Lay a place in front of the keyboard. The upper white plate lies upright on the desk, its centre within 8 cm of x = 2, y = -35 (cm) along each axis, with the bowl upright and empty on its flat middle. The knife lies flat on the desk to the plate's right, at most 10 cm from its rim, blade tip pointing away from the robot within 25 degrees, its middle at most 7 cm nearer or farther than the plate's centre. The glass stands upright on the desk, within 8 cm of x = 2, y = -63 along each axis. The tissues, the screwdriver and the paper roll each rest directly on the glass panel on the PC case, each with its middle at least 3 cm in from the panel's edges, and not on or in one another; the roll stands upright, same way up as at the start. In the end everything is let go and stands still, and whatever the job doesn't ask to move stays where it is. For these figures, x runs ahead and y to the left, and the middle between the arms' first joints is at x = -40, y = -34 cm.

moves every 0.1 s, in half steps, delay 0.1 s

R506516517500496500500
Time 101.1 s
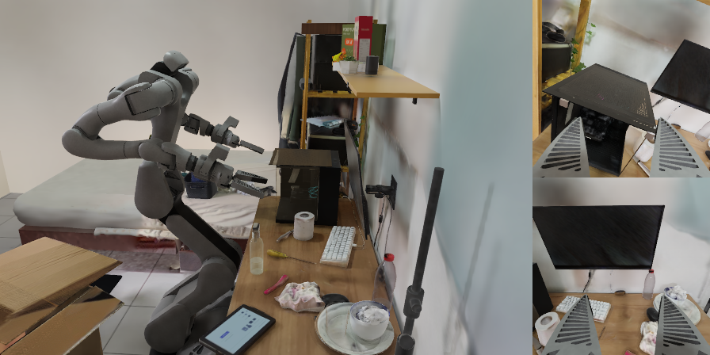C519 R500620578594532492492501400119e339585612 L497626706593536491504467406119e338561705

R512534537500492500500
R519540548500488500500
R521540548498488500500
R522540552498488500500
R522540552500488500500
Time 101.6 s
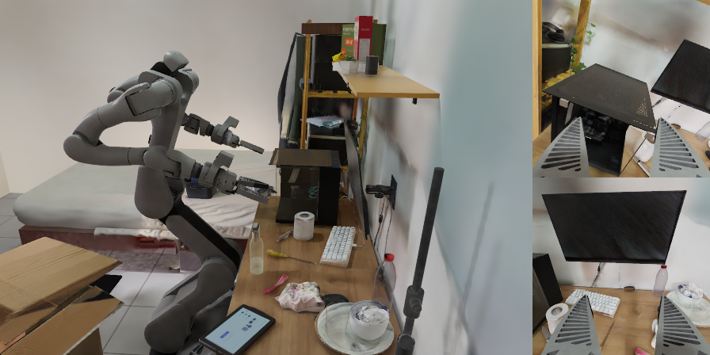C519 R503631590594534501501500400119e340589609 L497626706593536491504467406119e338561705

R521540550500488500500
R521540550500488500500
R522542552500488500500
R522542552498488498500
R522540552498488498500
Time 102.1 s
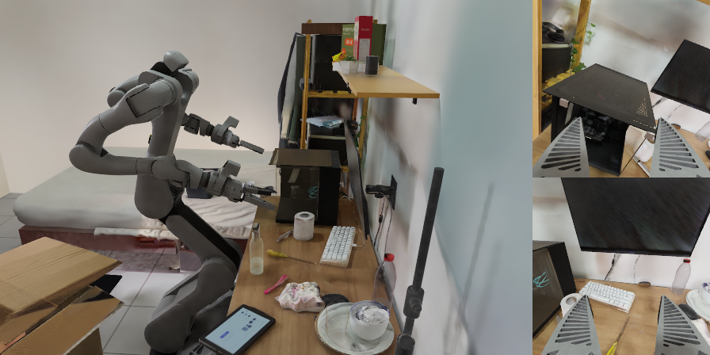C519 R507643602593535510511500401119e344596606 L497626706593536491504467406119e338561705

R521540550500488500500
R522540552500486500500
R522540552500486500500
R522540552500488500500
R522540552498488498500
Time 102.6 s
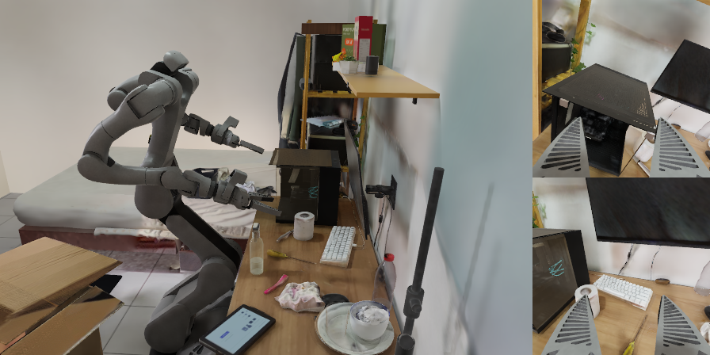C519 R512656616591536521522501402119e351604603 L497626706593536491504467406119e338561705

R524540552498488498500
R523540550500488500500
R523538550500488500500
R522538552498488498500
R522540552498488498500
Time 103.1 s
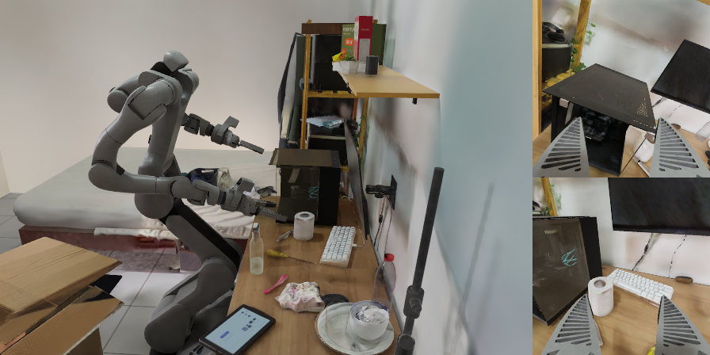C519 R516667628588537529531500405119e358610602 L497626706593536491504467406119e338561705

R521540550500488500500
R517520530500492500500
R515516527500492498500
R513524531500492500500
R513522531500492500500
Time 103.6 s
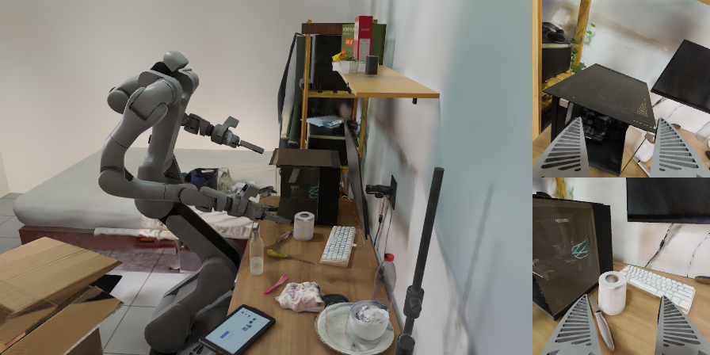C519 R519675637586537536538501408119e364614601 L497626706593536491504467406119e338561705

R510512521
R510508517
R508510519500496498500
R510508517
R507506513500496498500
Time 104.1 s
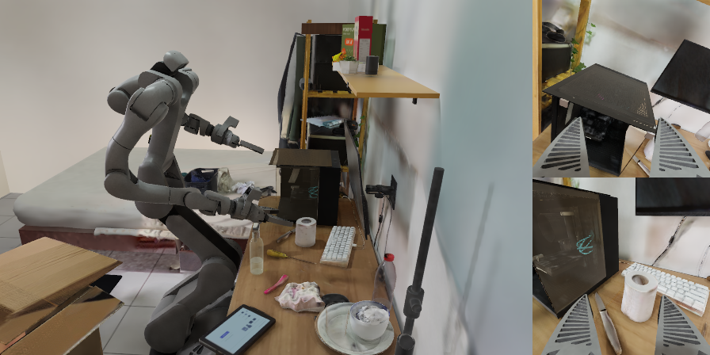C519 R520679641584537538541501409119e368616601 L497626706593536491504467406119e338561705

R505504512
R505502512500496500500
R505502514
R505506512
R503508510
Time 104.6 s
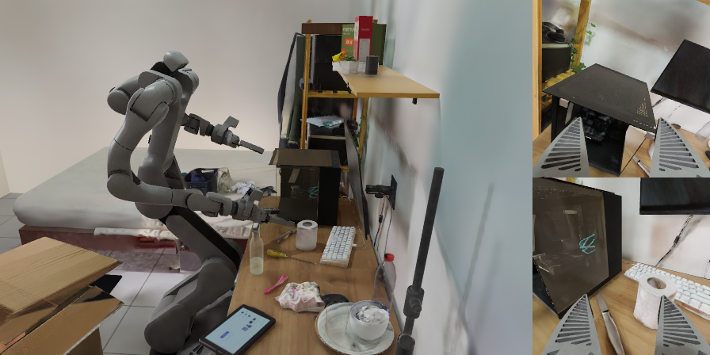C519 R521680643584537540543501410119e370617601 L497626706593536491504467406119e338561705

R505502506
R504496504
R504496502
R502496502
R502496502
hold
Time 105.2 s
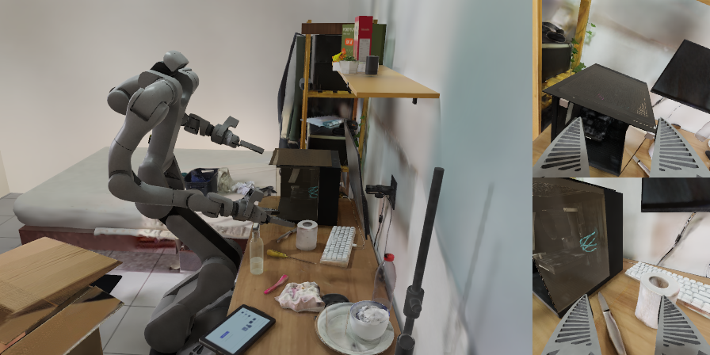C519 R522681644584537540543501410119e370617602 L497626706593536491504467406119e338561705

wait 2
R499500476498508500500
R501500450498518500500
R499510432500524502500
R500514428500526502500
R521522452500520502500
R542530478502512502500
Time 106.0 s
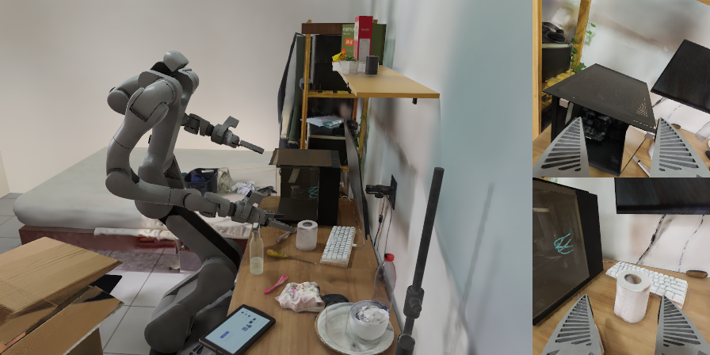C519 R524682631589538524526500404119e370617605 L497626706593536491504467406119e338561705

R562526496
R565522505
R543512504
R537508508
R537514510
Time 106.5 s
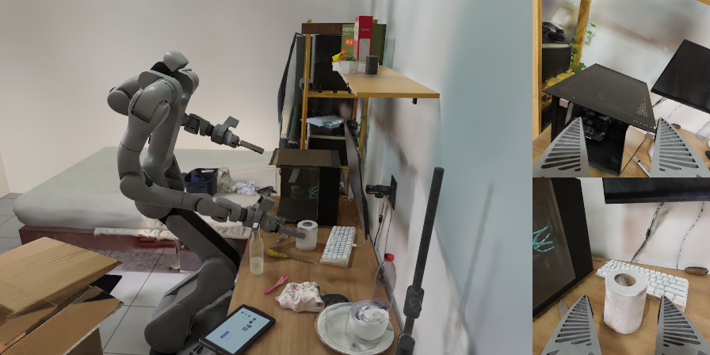C519 R536688631590538522524500403119e380621608 L497626706593536491504467406119e338561705

R539512510
R527508505
R521506504
R519508504
R519506504
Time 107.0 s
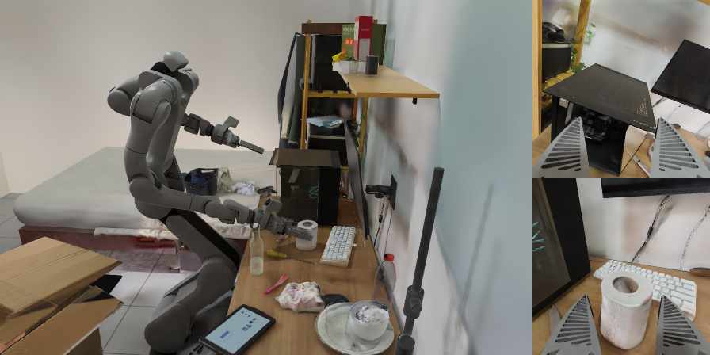C519 R543690633590538522524500403119e387622609 L497626706593536491504467406119e338561705

R515506505
R513504505
R510504503
R510504503
R510506503
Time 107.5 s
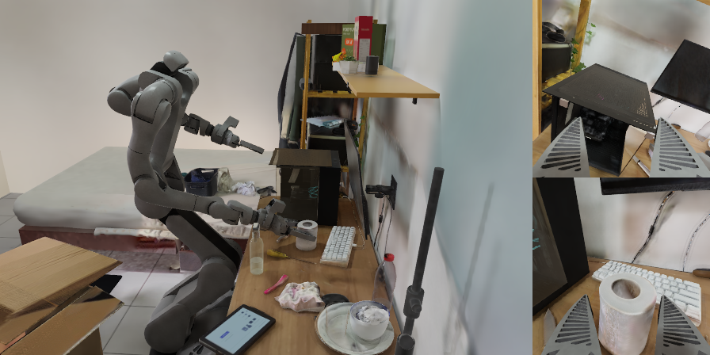C519 R546691633590538522524500403119e391623610 L497626706593536491504467406119e338561705

R508504503
R504502502500500500495
R500502500500500500495
R500502500500500500490
R500502500500500500490
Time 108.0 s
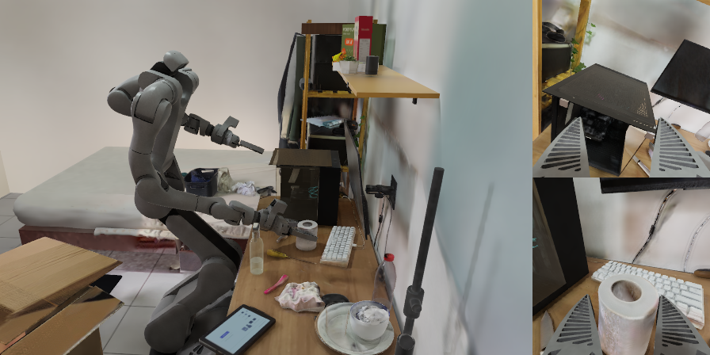C519 R547692634590537522524500403109e392623610 L497626706593536491504467406119e338561705

R500502500500500500490
R498502500500500500490
R500500500500500500490
R500500500500500500490
R500500500500500500490
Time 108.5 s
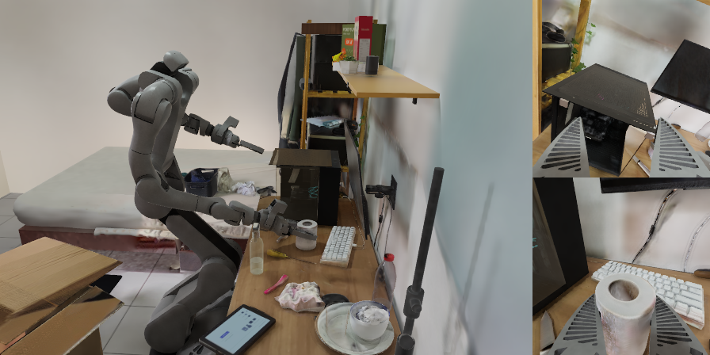C519 R547692634590537522524500403089e392623610 L497626706593536491504467406119e338561705

R500500500500500500490
R500500500500500500490
R500500500500500500495
R500472500500500500495
R500444500500500500495
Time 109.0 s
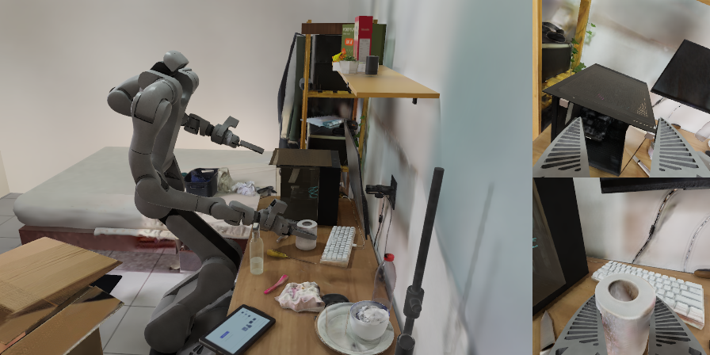C519 R548689634590537522524500403088e392623610 L497626706593536491504467406119e338561705

R493420507500494502505
R489406511500488502500
R492396515500480502500
R492398521498474502500
R498394516498474500500
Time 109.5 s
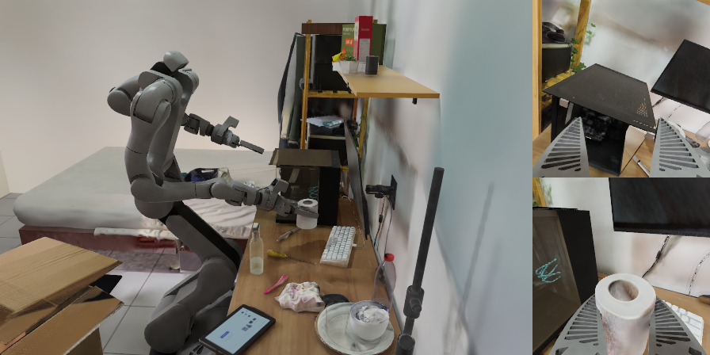C519 R547664639586537535537501407088e390624606 L497626706593536491504467406119e338561705

R503388514498474500500
R503386514498474500500
R505384514500476498500
R506384515500476498500
R506384515498474498500
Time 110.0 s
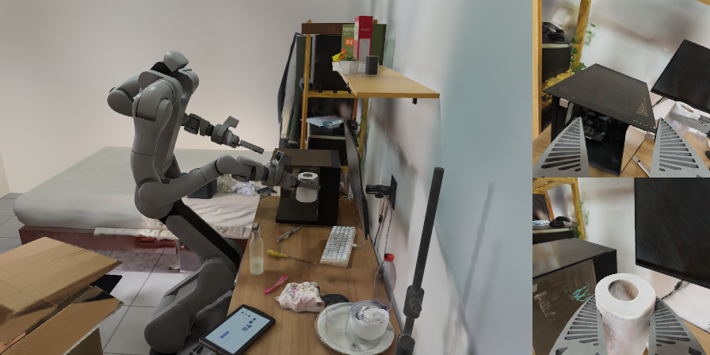C519 R546636645575537555559501419088e404626595 L497626706593536491504467406119e338561705

R508382521498474498500
R511384525500476498500
R514402539500480498500
R519420548498484498500
R514446561500488498500
